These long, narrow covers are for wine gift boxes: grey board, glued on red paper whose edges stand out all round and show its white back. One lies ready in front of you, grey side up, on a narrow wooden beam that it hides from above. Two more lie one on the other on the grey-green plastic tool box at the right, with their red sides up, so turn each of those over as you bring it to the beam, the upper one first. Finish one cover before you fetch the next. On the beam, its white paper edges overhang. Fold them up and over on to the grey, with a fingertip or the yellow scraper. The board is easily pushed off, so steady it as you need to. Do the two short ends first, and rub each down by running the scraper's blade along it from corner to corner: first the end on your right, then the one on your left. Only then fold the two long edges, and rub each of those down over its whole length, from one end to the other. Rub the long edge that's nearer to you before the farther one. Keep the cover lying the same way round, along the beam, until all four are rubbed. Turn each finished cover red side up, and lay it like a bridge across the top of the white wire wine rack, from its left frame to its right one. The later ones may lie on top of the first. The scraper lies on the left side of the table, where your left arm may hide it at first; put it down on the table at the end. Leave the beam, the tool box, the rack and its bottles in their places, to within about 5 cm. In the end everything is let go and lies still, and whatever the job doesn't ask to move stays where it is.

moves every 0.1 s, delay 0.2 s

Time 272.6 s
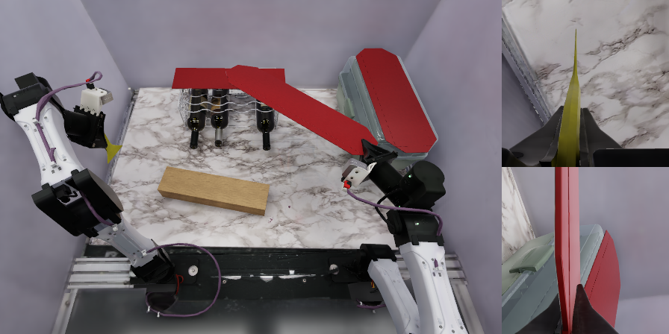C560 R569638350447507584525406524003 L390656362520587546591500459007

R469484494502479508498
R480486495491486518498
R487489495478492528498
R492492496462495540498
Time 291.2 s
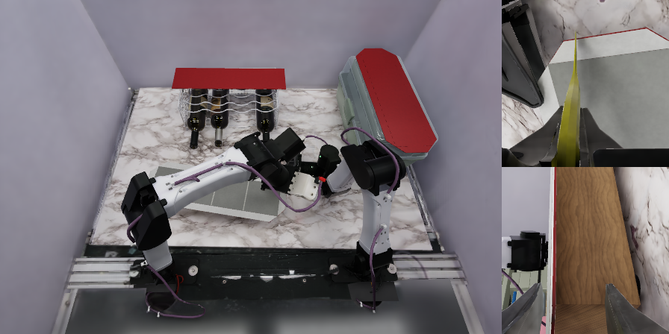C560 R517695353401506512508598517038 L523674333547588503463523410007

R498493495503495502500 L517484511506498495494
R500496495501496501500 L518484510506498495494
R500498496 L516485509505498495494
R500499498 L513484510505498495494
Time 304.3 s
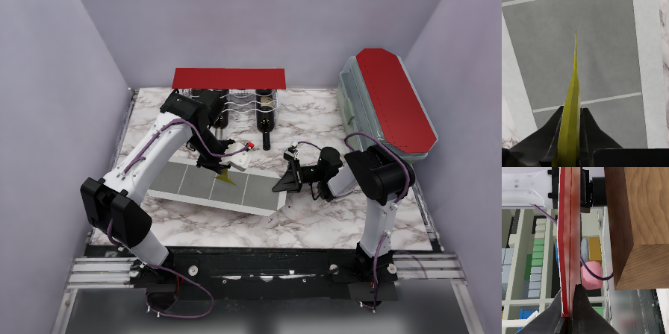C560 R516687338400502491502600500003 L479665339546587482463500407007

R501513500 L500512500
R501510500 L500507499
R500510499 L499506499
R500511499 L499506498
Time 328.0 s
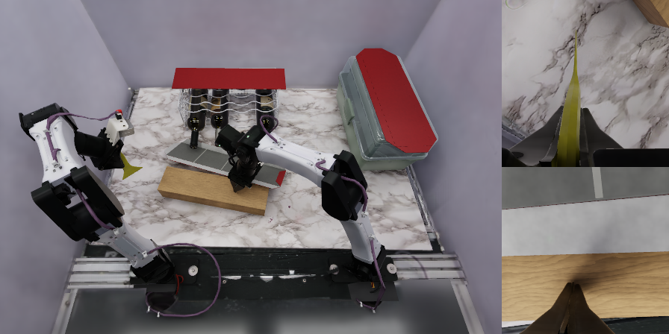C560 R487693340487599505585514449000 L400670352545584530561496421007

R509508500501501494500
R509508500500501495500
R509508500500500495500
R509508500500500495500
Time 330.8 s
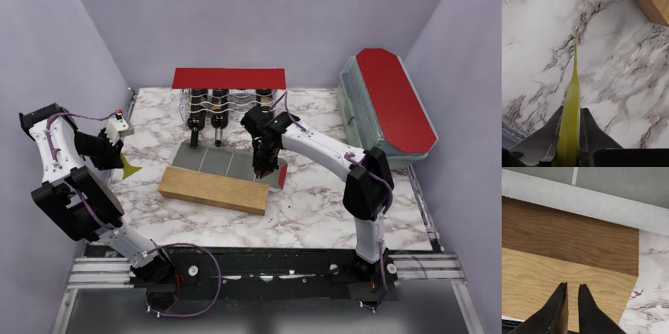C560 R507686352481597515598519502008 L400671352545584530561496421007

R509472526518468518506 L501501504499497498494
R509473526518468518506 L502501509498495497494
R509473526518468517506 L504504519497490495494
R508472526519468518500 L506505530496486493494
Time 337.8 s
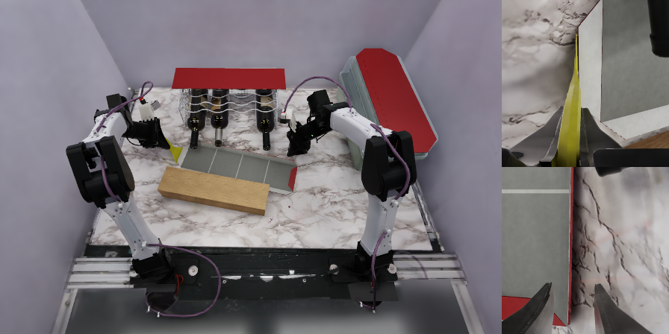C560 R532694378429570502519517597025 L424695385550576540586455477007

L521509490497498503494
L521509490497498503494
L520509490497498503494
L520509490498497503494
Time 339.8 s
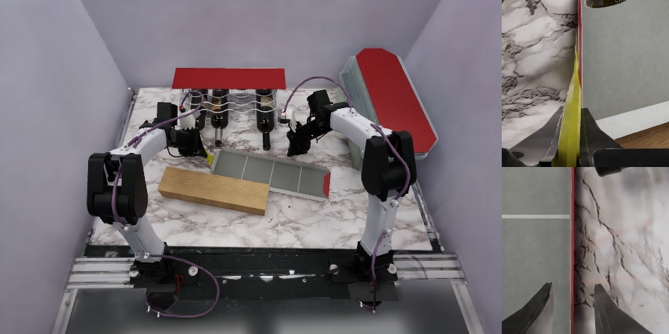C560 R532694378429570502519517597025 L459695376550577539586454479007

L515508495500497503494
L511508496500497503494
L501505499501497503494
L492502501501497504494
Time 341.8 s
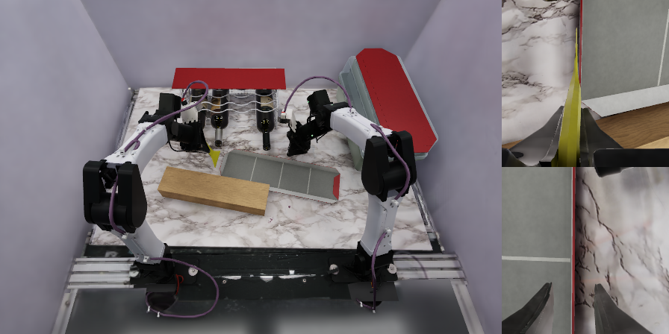C560 R532694378429570502519517597025 L461685375548578540588456481007

L498500502
L499500502
hold
hold
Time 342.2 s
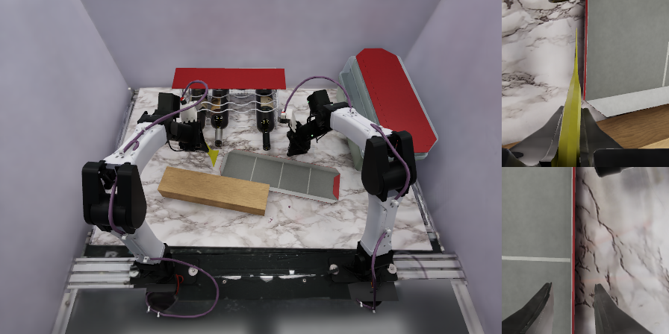C560 R532694378429570502519517597025 L460685375546579541589458481007

hold
L501491501
L501483501
L498469500
L496461496499500501494
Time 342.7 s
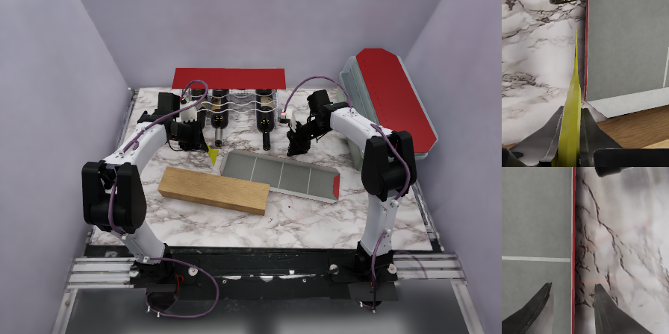C560 R532694378429570502519517597025 L460683376546578542589458480007

L495463492
L484469487497501503494
L473476482496502505494
L470485481495503506494
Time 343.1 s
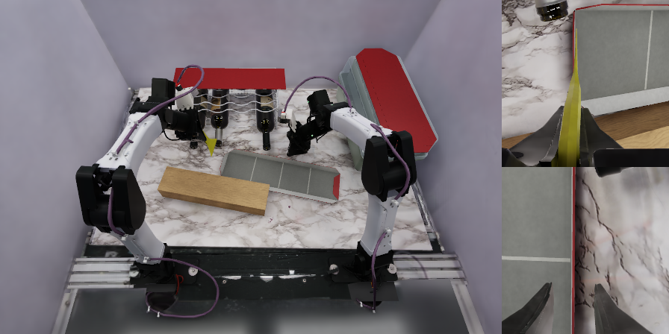C560 R532694378429570502519517597025 L459670379546576546589459478007

L465491479496504507494
L464495478497505507494
L460496477498506508494
L469497481498506506494
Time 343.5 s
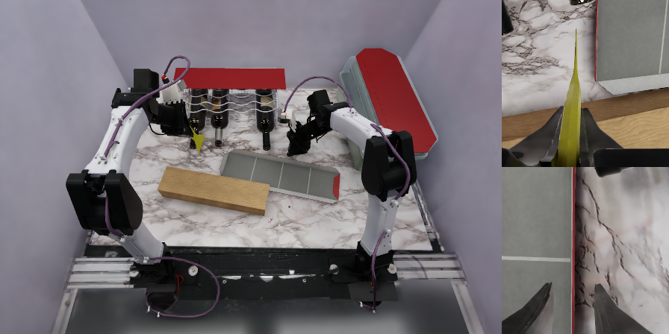C560 R532694378429570502519517597025 L448665376541579545591465478007

L469495483499507506494
L469496483499507507494
L462495481499507507494
L471497483499506505494
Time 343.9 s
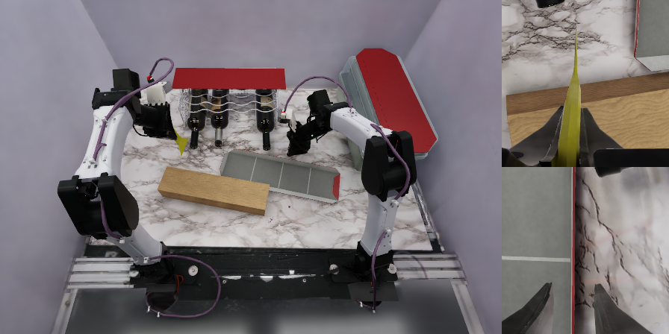C560 R532694378429570502519517597025 L436663373536582545593473475007

R498503500 L471496483499506505494
R496507499499501500500 L471497483499507506494
R495510499 L465495482499507507494
R495510498 L471496485499506505494
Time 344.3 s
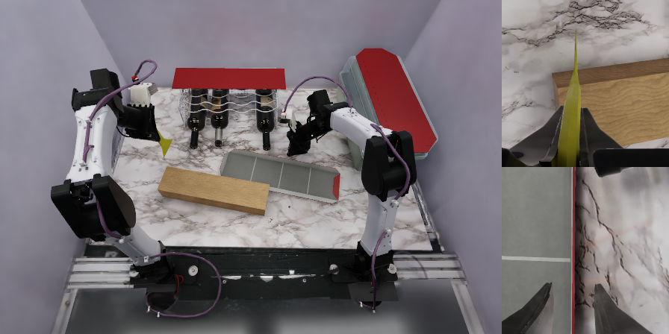C560 R531694379429570502519517597025 L424661370531583546594480472007

R495516496497502499500 L472498484498507505494
R494522493496502499500 L471500484497507505494
R493528491495502499500 L464501484497507505494
R493528490495502499500 L471504487496506503494
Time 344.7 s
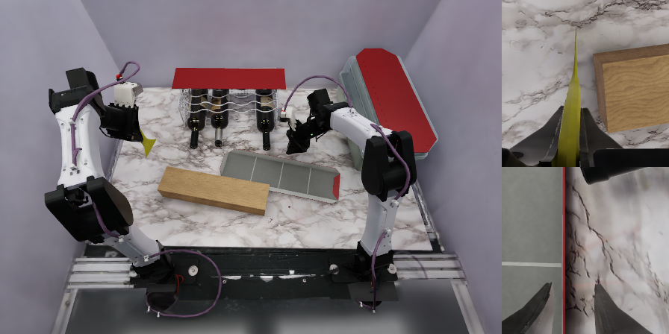C560 R531694380428569505520514597025 L412657368526584548594489468007

R493527490495501499500 L475509488495506503494
R494526490495501498500 L480512489494507501494
R496526490495501498500 L480511489495506501494
R496526489495500498500 L480510491495504501494
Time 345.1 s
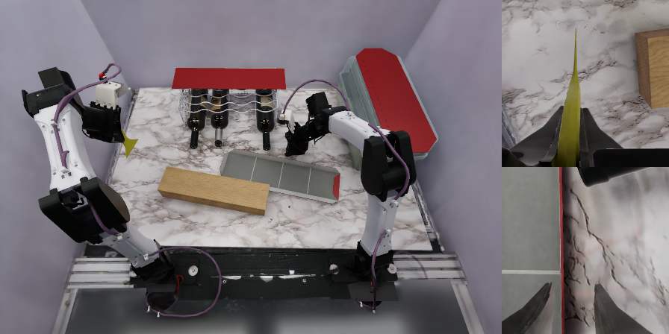C560 R530697380428569506521515597025 L402654365521584550594497465007

R497526489495500498500 L485511492495504500494
R497524489495500498500 L492511494495504498494
R497523489495500498500 L493512495495503498494
R497522489495500498500 L494512495495503497494
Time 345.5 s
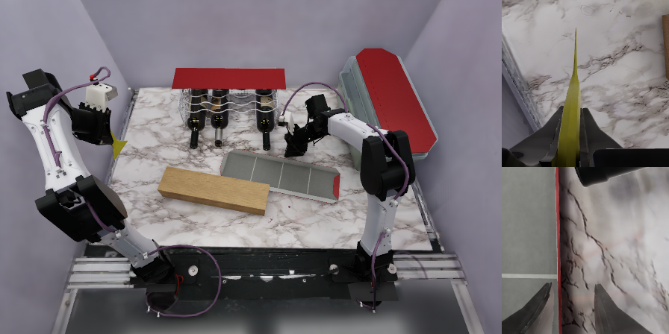C560 R530699380428569506522514597025 L395653363518585550593503462007

R497522489495500498500 L495512495495502497494
R497523488494500498500 L495512496495502497494
R497523487494500498500 L495513496495502496494
R497523487494500498500 L497513496495502496494
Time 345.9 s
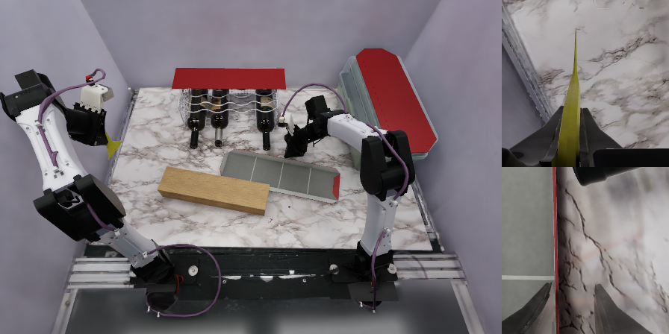C560 R530700380427569506522514597025 L391653362517585550592505461007

R497522487494500498500 L500513497494501495494
R497520488494500498500 L503513497494501495494
R497519489494500498500 L505513498495501495494
R497519488494500498500 L505514498495501495494
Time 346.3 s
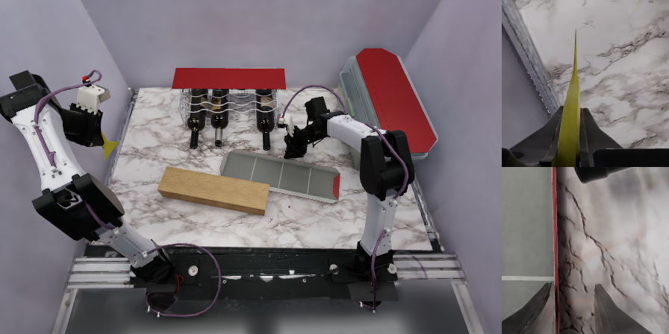C560 R530701380427569506522514597025 L389652362516585550592506461007

R497519488494500498500 L505514498495501495494
R498517489495500498500 L505514498495501495494
R499511493497500498500 L504511498496500495494
R500503499 L504507499497500496494
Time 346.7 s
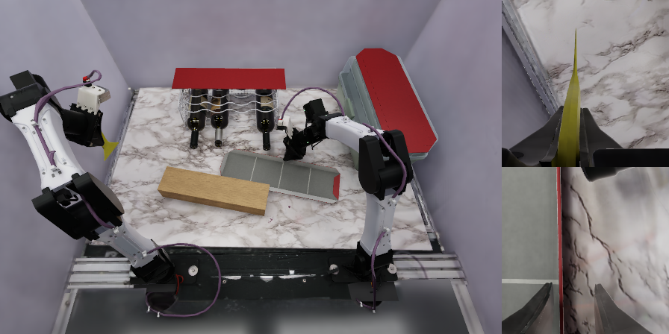C560 R529705377428570503522518596025 L389654362517586548592504460007

R501499502 L504503499
R501498502 L503500500
R500498502 L503499501
R500498502 L502499501
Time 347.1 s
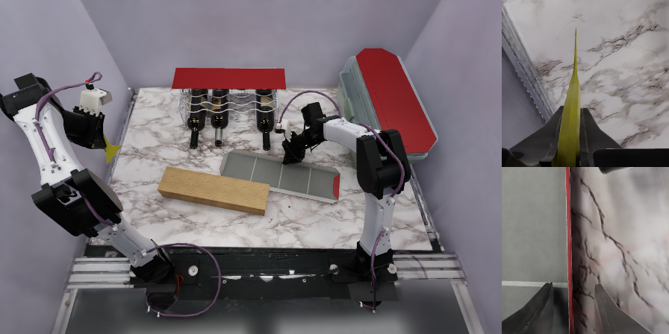C560 R529706377429570502522519596025 L390656361519587545592500460007

R500498502 L501499501
R500498502
R500498502
R501498502
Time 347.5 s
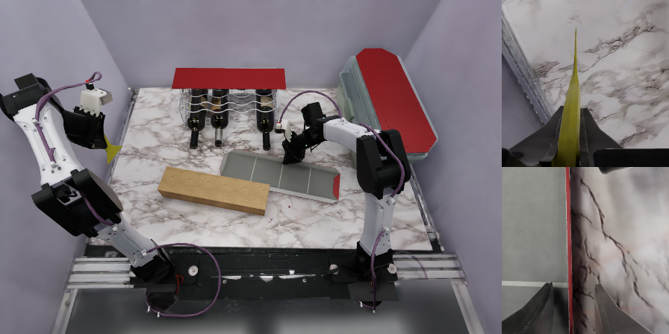C560 R529706377429570502522519596025 L390656361520587545592500460007

R500498501
R500498501
R500499501501500500474
R500498502501500500474
R500498500500500501483
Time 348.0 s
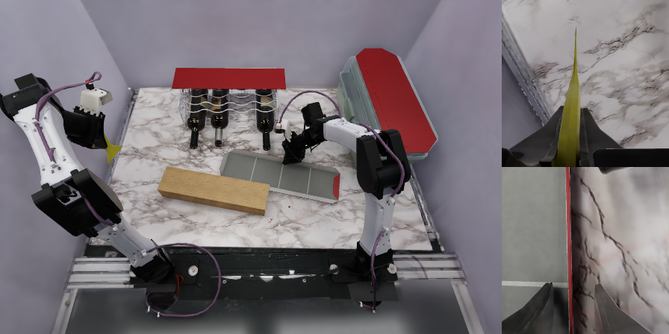C560 R529706377429571503522519596016 L390656361521587546592499460007

hold
hold
hold
hold
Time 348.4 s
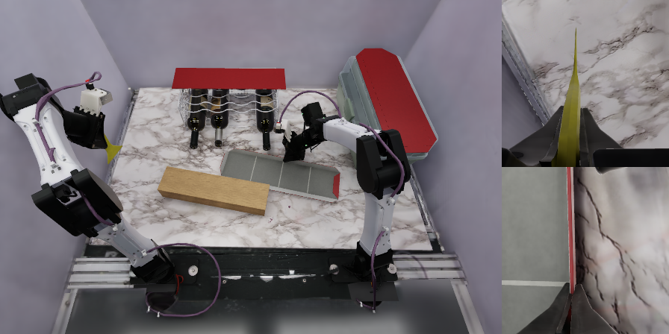C560 R529706377429571503522519596002 L390656361521587546592499460007

hold
R500495500
R500492499
R499485498
R499478497
R499471496
R499464494
R498460494
R497460493
R497466493
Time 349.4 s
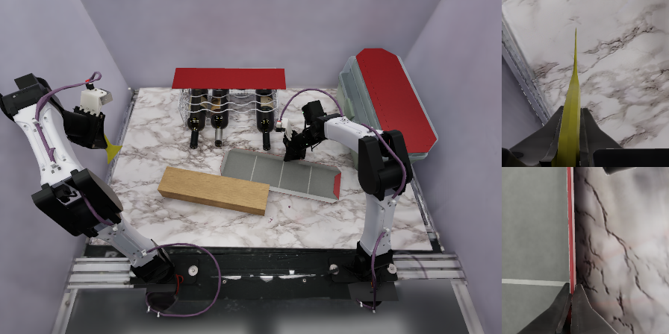C560 R529702376429571503522519596002 L390656361521587546592499460007

R496470494
R496477496
R496480497
R496483498
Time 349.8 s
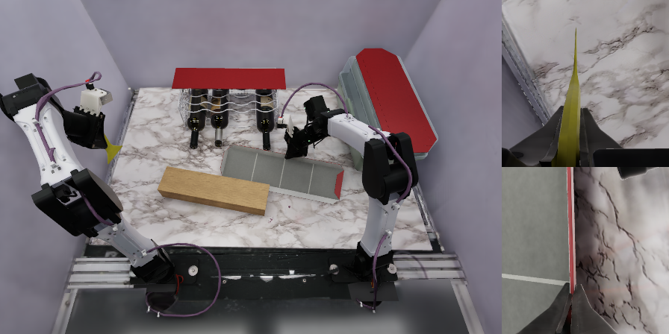C560 R529697375429571502522519596002 L390656361521587546592499460007

R496484498
R496484498
R496484498
R496485499
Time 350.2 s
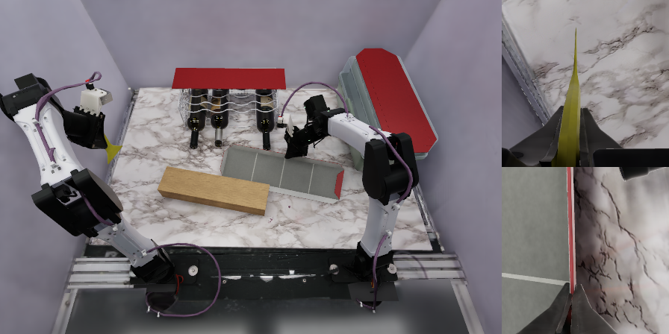C560 R529696375429571502522519596002 L390656361521587546592499460007

R497489500
R498495501
hold
hold
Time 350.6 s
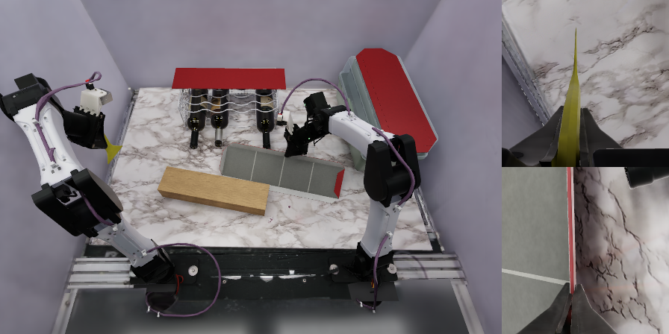C560 R529692374429571502522519596002 L390656361521587546592499460007

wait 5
R499496500499500501498
R499492499497500501498
R498484497492500502498
R498478493488500503498
R498478489484499504498
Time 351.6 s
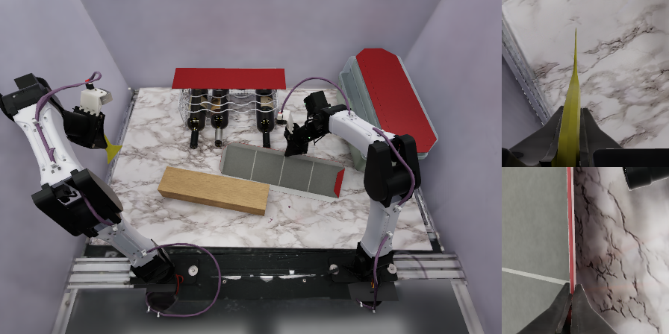C560 R528690375429570503523519595002 L390656361521587546592500460007

R499483484480499504498
R500487480478499503498
R501487477478499502498
R502480477482500501498
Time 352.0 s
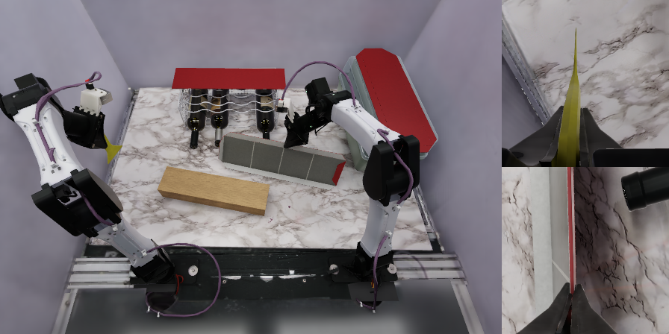C560 R526679375426568498521525594002 L390656361521587546592500460007

R501474477485500501498
R501471478487500501498
R501469479489500501498
R501466479490500501498
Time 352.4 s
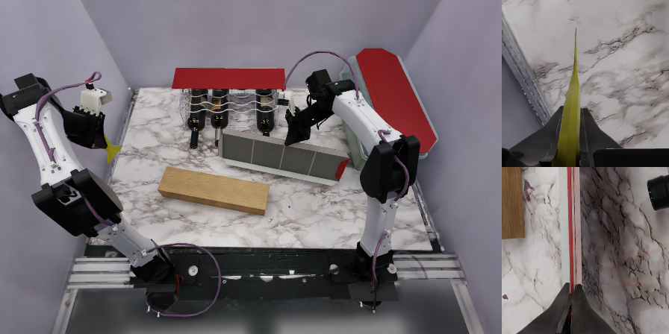C560 R526670372426567494521532593002 L390656361521587546592499460007

R501465479490500501498
R500470479490500501498
R499478480490500500498
R499492482489499500498
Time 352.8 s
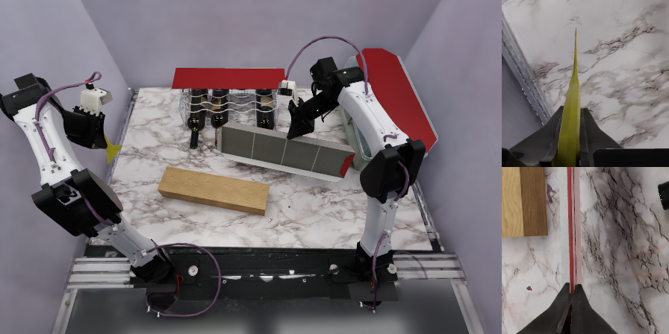C560 R527657371425566495521531593002 L390656361521587546592499460007

R499501484489499499498
R499506488490499500498
R499509491490499500498
R498509493491499500498
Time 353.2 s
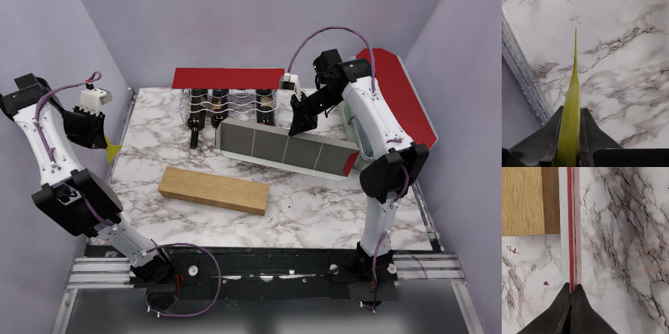C560 R527653368426566493521533592002 L390656361521587546592499460007

R498508493492499500498
R498508495493499500498
R498506496495500500498
R498503497497500501498
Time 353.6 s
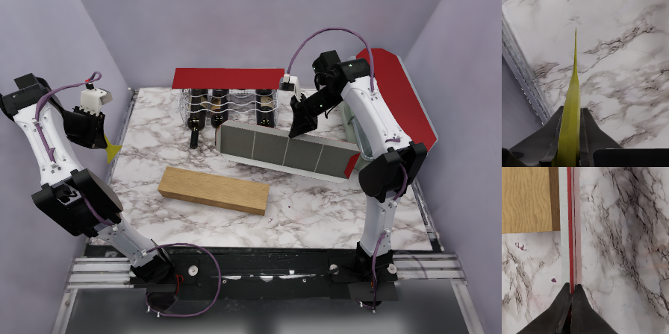C560 R527654367426566490521537590002 L390656361521587546592499460007

R499500498
hold
hold
hold
